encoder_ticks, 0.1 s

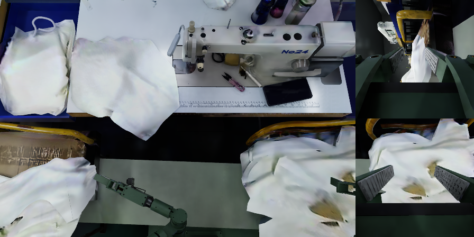R joints 122 -85 73 133 17 -145 -150, 316 -438 314, 28 0 -96, -2 -100 0, 85. L joints -76 -108 134 -59 92 112 -34, 327 430 169, 40 90 -17, -7 -15 -99, 50. Camera 289 130 1182, 27 0 -96, 0 -100 0
3438,1084,2878,3558,2239,394,343,85,1188,816,3573,1376,3096,3323,1666,50

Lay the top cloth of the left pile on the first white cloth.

3438,1084,2878,3558,2239,394,343,85,1185,814,3570,1386,3094,3321,1657,51
